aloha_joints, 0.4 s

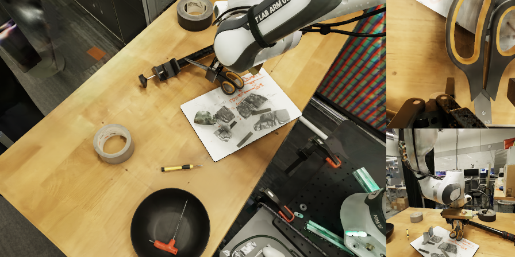R joints 0 17 2 -133 12 160 -29, 566 25 32, 18 7 -98, -34 94 0, 52. Camera 220 401 656, 35 -29 -89, -64 -77 0
[0.004, 0.303, 0.038, -2.328, 0.211, 2.796, -0.506, 0.66]

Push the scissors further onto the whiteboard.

[0.005, 0.303, 0.035, -2.328, 0.205, 2.796, -0.506, 0.61]
